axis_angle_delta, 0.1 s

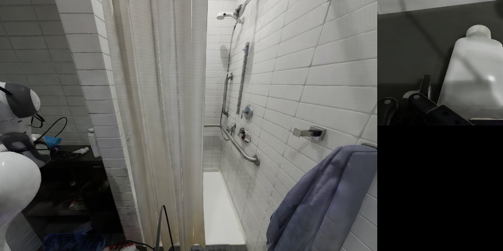R 567 553 470, 85 -5 -53, -6 -100 0, 88. Camera -20 -362 945, 93 15 -34, 16 -99 0

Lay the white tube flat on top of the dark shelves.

position: -0.3 -0.1 0.4; rotation: -0.57 0.01 -0.82 0.1; gripper: 8.7
